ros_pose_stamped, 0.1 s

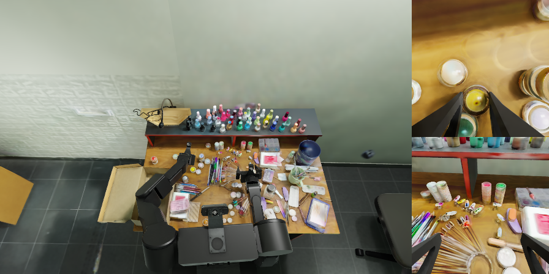R 447 -225 124, 93 1 -37, 1 -100 -1, 99. L 577 122 27, 46 -11 -88, -25 -97 -1, 32. Camera -109 28 1403, 52 -2 -85, -6 -100 -2
right_pose: {position: {x: 0.4468, y: -0.2251, z: 0.1241}, orientation: {x: -0.826, y: -0.002, z: -0.563, w: 0.005}}
right_gripper: {position: 0.0992}
left_pose: {position: {x: 0.5773, y: 0.1218, z: 0.0268}, orientation: {x: 0.962, y: -0.125, z: 0.242, w: 0.027}}
left_gripper: {position: 0.0322}

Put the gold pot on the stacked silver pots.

left_pose: {position: {x: 0.5807, y: 0.1254, z: 0.0340}, orientation: {x: 0.961, y: -0.125, z: 0.245, w: 0.028}}
left_gripper: {position: 0.0194}
